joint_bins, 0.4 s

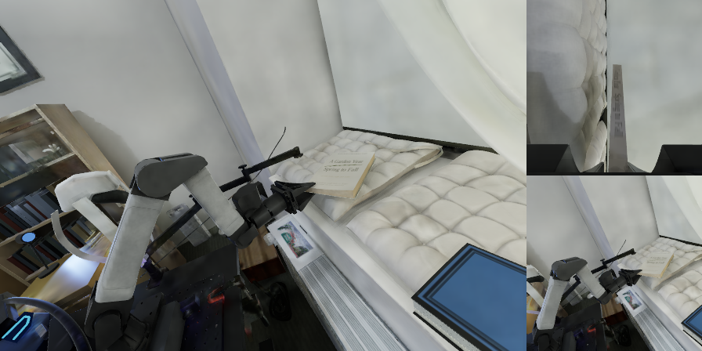R joints 28 139 54 84 7 -90, 505 199 112, 93 36 -3, 2 1 100, 22. Camera 392 -276 446, -1 90 -43, 91 -17 -37

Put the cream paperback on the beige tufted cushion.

111 129 125 132 133 127 0
